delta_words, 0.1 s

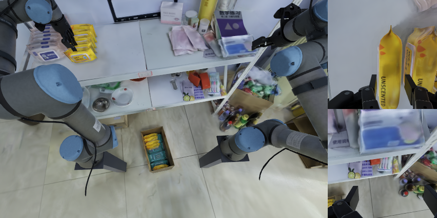R 463 511 581, -1 87 49, 100 -1 4, 87. L -505 600 696, 0 100 0, -19 0 98, 40. Camera 1691, 0 89 45, 100 0 0

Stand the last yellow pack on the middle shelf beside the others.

R open 1 L up 11 tipaway 0 close 1
